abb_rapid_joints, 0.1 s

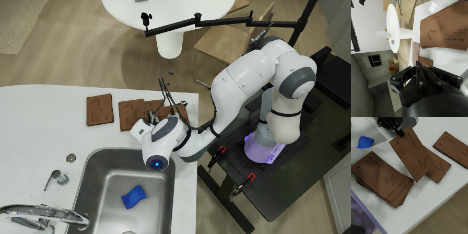R joints -34 5 19 -123 -60 99 40, 416 -334 141, -39 -76 -52, 25 45 -86, 2. Camera 681 196 1039, -33 -44 -84, -81 59 1
MoveAbsJ [-34.1,4.9,19.2,-122.9,-60.1,99.4,40.0], vmax, fine, tool0;
g_MoveTo 1.8;

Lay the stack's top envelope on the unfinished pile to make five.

MoveAbsJ [-35.0,11.4,17.5,-115.6,-65.2,100.4,37.6], vmax, fine, tool0;
g_MoveTo 0.0;
